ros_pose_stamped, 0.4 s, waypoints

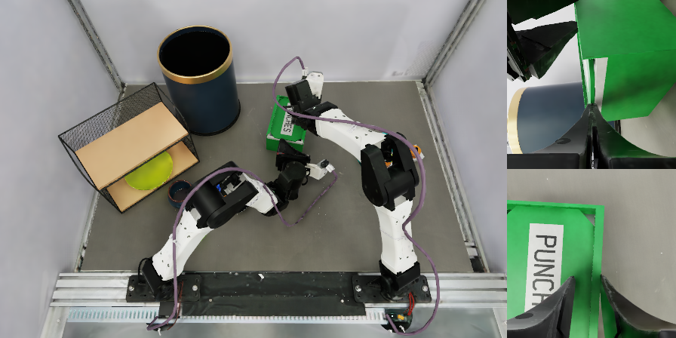R 516 -103 100, 76 -14 -64, -18 -98 0, 28. L 426 -36 82, 98 -18 -12, -12 2 -99, 0. Camera -157 31 965, 48 3 -87, 1 -100 -3
right_pose: {position: {x: 0.5161, y: -0.1032, z: 0.0998}, orientation: {x: 0.902, y: -0.082, z: 0.422, w: 0.037}}
right_gripper: {position: 0.0278}
left_pose: {position: {x: 0.4262, y: -0.0358, z: 0.0823}, orientation: {x: -0.479, y: 0.575, z: -0.509, w: 0.425}}
left_gripper: {position: 0.0000}

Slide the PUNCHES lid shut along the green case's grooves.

right_pose: {position: {x: 0.5204, y: -0.1116, z: 0.0999}, orientation: {x: 0.898, y: -0.101, z: 0.427, w: 0.047}}
right_gripper: {position: 0.0303}
left_pose: {position: {x: 0.4260, y: -0.0354, z: 0.0820}, orientation: {x: -0.477, y: 0.576, z: -0.512, w: 0.423}}
